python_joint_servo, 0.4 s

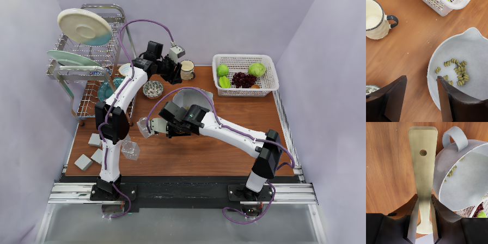R joints 61 99 93 -60 12 -38, 236 -1 191, 36 23 -90, 92 7 38, 17. L joints -22 125 124 -41 29 15, 499 27 217, 43 -68 -59, -79 -60 13, 44. Camera -160 5 965, 48 -1 -88, 0 -100 1
right.servo_j([1.057, 1.729, 1.615, -1.051, 0.203, -0.667])
right.gripper.move(0.017)
left.servo_j([-0.382, 2.187, 2.159, -0.713, 0.498, 0.253])
left.gripper.move(0.044)

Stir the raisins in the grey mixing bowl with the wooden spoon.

right.servo_j([1.059, 1.934, 1.683, -1.114, 0.178, -0.632])
right.gripper.move(0.000)
left.gripper.move(0.045)
